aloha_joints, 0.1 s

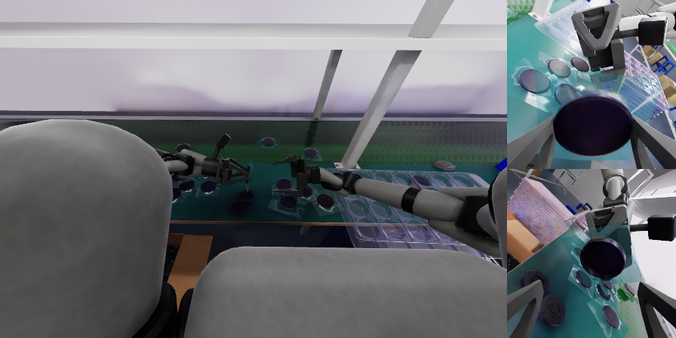R joints -31 46 -56 -87 10 -65 -34, 406 -5 144, -13 99 1, 72 9 69, 82. L joints -40 73 -58 -111 70 9 -57, 415 87 147, -2 -97 -24, -83 -12 54, 60. Torso joints 539. Base. Camera 62 62 527, 70 1 -71, 1 -100 0
[-0.698, 1.270, -1.018, -1.945, 1.224, 0.164, -0.999, 0.67, -0.539, 0.811, -0.976, -1.523, 0.175, -1.129, -0.591, 0.91, 0.539, 0.000, 0.000, 0.000]

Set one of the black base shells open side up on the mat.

[-0.633, 1.284, -1.047, -1.983, 1.375, 0.089, -0.960, 0.55, -0.539, 0.811, -0.976, -1.525, 0.175, -1.129, -0.591, 0.91, 0.539, 0.000, 0.000, -0.001]
